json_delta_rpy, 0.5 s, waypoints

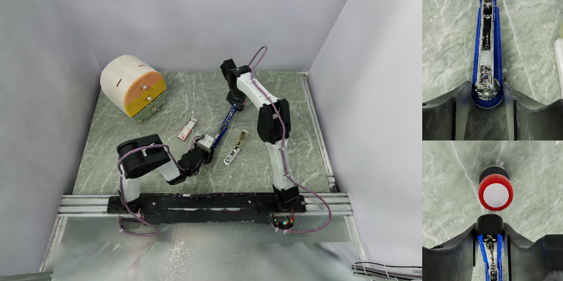R 461 -143 73, 33 -25 -91, -54 -84 3, 28. L 257 -14 23, 81 -52 -27, -54 -84 -1, 37. Camera -185 -7 936, 46 -1 -89, -1 -100 1

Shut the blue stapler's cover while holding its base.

{"right": {"position": {"x": -54.8, "y": 36.7, "z": 55.7}, "rotation": {"roll": 2.0, "pitch": 1.5, "yaw": 0.2}, "grip": 0.24}, "left": {"position": {"x": 0.4, "y": 1.9, "z": -1.9}, "rotation": {"roll": 0.4, "pitch": 0.2, "yaw": 0.5}, "grip": 0.36}}
